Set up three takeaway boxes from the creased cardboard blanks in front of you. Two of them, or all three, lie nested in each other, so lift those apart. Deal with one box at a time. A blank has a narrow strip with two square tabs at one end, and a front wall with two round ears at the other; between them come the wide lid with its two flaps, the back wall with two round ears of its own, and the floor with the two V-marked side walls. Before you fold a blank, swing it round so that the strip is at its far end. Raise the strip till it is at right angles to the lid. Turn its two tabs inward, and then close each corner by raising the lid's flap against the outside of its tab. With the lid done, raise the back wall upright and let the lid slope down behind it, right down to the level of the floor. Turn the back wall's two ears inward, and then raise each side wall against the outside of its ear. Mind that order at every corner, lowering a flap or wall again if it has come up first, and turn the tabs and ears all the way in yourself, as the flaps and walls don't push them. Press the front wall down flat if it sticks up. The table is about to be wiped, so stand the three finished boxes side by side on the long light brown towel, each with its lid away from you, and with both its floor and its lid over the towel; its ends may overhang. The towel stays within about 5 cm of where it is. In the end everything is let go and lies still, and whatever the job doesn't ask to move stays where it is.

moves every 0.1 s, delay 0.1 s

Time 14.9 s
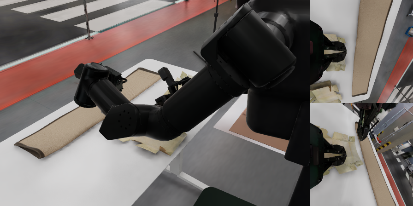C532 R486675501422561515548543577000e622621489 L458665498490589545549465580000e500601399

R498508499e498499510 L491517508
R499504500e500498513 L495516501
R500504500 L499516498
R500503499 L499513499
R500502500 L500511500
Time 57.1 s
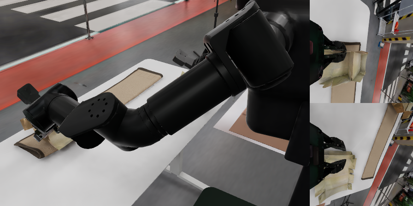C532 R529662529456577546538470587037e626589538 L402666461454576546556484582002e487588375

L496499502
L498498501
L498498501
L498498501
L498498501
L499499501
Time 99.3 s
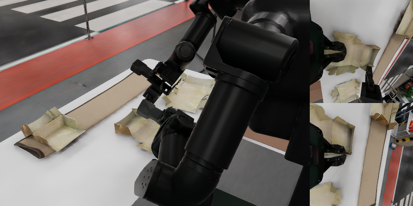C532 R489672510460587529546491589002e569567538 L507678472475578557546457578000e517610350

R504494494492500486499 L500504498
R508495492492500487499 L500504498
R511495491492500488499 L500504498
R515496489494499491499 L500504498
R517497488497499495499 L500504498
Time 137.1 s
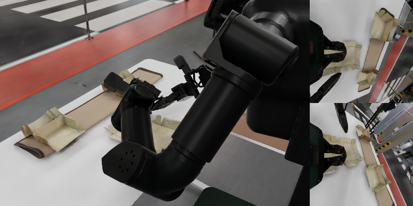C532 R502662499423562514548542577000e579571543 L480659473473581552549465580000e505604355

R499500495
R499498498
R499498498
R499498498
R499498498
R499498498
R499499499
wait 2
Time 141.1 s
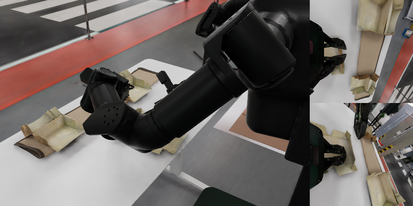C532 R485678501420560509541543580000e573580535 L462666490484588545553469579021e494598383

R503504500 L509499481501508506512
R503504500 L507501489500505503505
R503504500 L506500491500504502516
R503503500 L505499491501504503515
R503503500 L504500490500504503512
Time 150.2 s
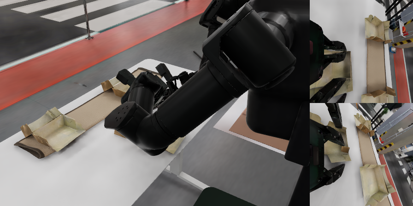C532 R487677513424563514544535583071e576573540 L471673480449585513548516586002e499603389

R495493489516499493480e474492487
R495493488516498493470e474493485
R495494489514498493478
R494494493510499496486
R496495498508498498480 Le494494501
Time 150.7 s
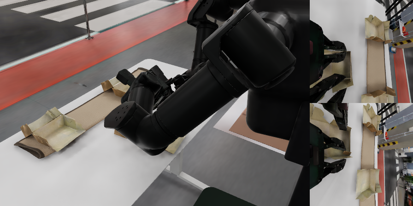C532 R486674508433567531546504589032e563569533 L471673480449585512548516586002e499603389

R500497504508497497483 Le494494501
R501497506509497496473
R500496506509498497480
R499497503505498499489
R498497500e502500502
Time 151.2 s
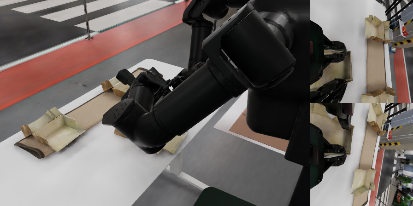C532 R487674510436567538542490590002e559567530 L471673480449585513548516586001e498602389

R498498500
R498498500
R498498500
R498498500
R498498500
R498498500
R498498500
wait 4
L501501500500500500527
L501501500500500500527
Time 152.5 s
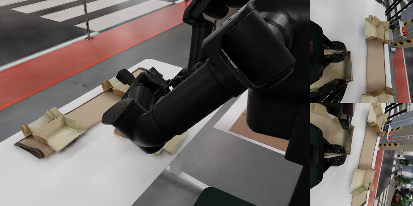C532 R487674510435566537542490590002e559567531 L471673480449585513548516586005e498601389

L501501500500500500522
R502502500 L500500500500500500509
R502502500
R502502500
R502501500
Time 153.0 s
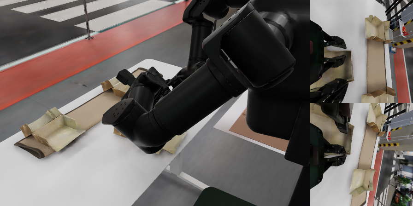C532 R487673510435566537542490590002e559567531 L471673480449585512548516586027e498601389

hold
L507486499
L513473497
L510479501
L513484498504500498500
L520482493506499496500
L530486490512499494490
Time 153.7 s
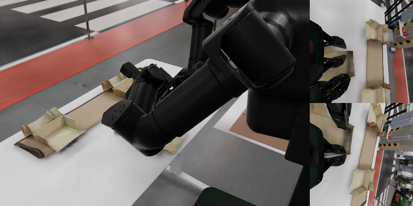C532 R487674510435566537542490590002e559567531 L478663478451586515548511587027e498601383

L534493488515499492490e505504458
L525500488509499494492e502500470
Re505504503 L525499489510499494489
Re505504503 L531497489514499492491
L524500487509499494494
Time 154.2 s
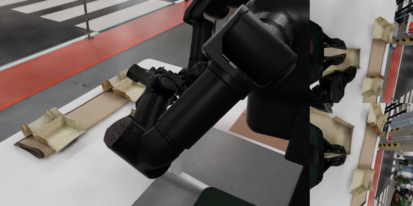C532 R487674510435566537542490590002e560568531 L492661473461585535545485588012e500603368

L522511494508500495495
L524520500511500495500
L525524494508499495500
L526525495507500494494
L525527499509500494495
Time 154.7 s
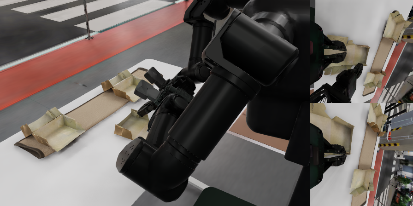C532 R487673510435566537542490590002e560568532 L503668473468581549543466584001e507606357

L524530496508500495500
L516527494504500496500
L507522495
L500511498
L501504500
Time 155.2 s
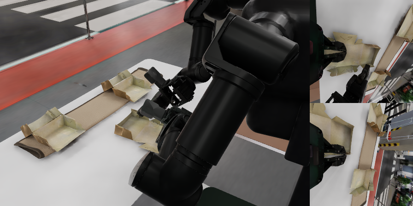C532 R487674510435566537542490590002e561567532 L508678472472578556541457581000e513608353

R499499500497500493499 L501504499
R499497500493500487499 L501503499
R498492499492500486499e503473510 L501503498
R500493498492500486499 L501503498
R501493496492500485499 L501503498
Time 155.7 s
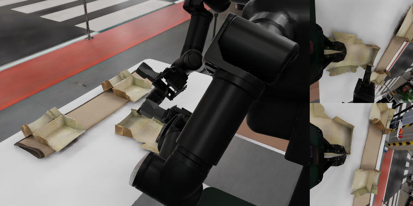C532 R487673511449580532541490591002e561560534 L508678472472578556541457581000e513608353

R502493495492499485499 L501503498
R504494494492499486499 L501503498
R506495493492499486499 L501503498
R511496491492499486499 L501503498
R514496489493499486499 L501503498
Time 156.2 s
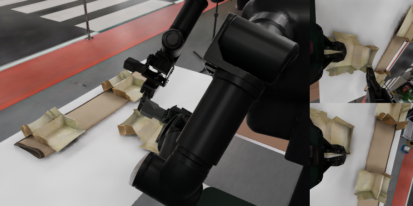C532 R491671509473594519539492592002e559551534 L508678472472578556541457581000e513608353

R518498487495499490499 L501503498
R519499487496499494499 L501503498
R514500490497500497499 L501503498
R506500494 L501503498
R502500496500499500522 L501503498
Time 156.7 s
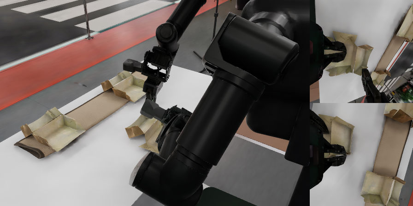C532 R498671505485598513538493592002e559548534 L508678472472578556541457581000e513608353

R502500496500499500522 L501503498
R501500497499500500518 L501503498
R499500500500500500507 L501503498
L501503498
L501503498
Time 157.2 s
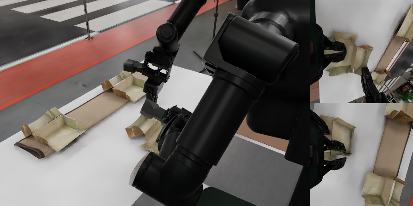C532 R499671504485598512537494593022e559548534 L508678472472578556541457581000e513608353

L501503498
L501503498
R502489499 L501503498
R504477497 L501503498
R504474496499499502506 L501503498
R505477496499499504506 L501503498
R511489497497497509510 L501503498
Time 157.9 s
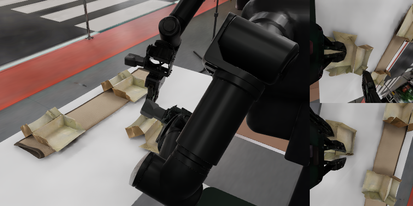C532 R501662503483598512537495593026e564544537 L508678472472578556541457581000e513608353

R514498495496494513508 L501503498
R521505496495495511511 L501503498
R519505495496496509508 L501503498
R515505497497497508505 L501503498
R511504497497498504500e517508508 L501503498
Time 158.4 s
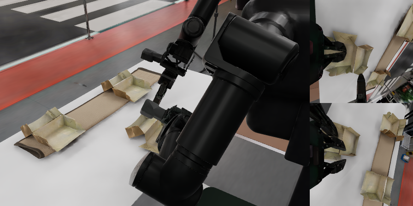C532 R505662502463593505529506596038e576545545 L508678472472578556541457581000e513608353

R510504498498499503507 L501503498
R507502497498498505507 L501503498
R510503496497497505505 L501503498
R511504498498498505500 L501503498
R510503498498498505500 L501503498
